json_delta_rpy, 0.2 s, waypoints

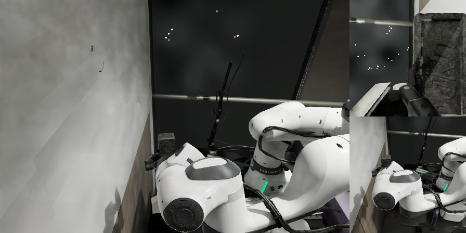R 407 180 376, 15 -90 -40, 98 17 -1, 50. Camera 362 741 893, 3 -83 -56, -100 -3 0

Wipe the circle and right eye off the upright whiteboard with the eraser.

{"arm": {"position": {"x": -16.8, "y": -6.9, "z": -70.8}, "rotation": {"roll": -0.9, "pitch": -0.5, "yaw": -11.1}, "grip": 0.33}}
